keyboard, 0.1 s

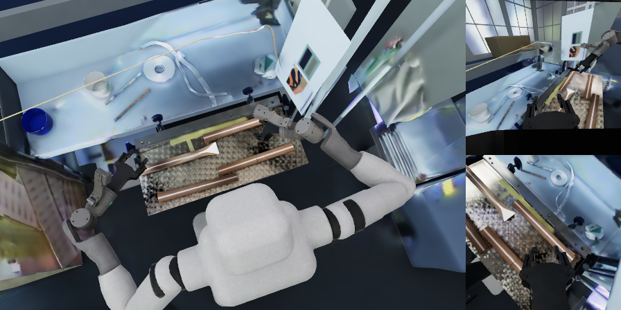R 108 1144 398, -55 78 31, 39 -9 92, 50. L -314 1039 258, 54 15 83, 84 -4 -54, 51. Camera 1229, 1 97 25, 100 -1 0

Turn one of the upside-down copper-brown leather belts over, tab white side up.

R> a2 f1 s9 q4 l1 x2 L> d9 f1 s5 i1 e3 l1 x2
